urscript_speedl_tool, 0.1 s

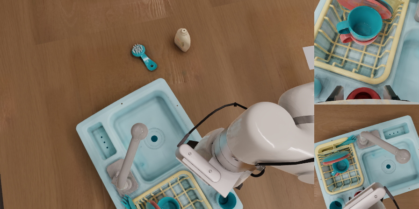R 108 667 2, -17 96 -21, -76 1 65, 43. Camera 832, 0 97 23, 100 0 0

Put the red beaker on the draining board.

speedl(in_tool([0.000, 0.000, 0.000, 0.00, 0.00, 0.00]), a=5)
rq_move(93)
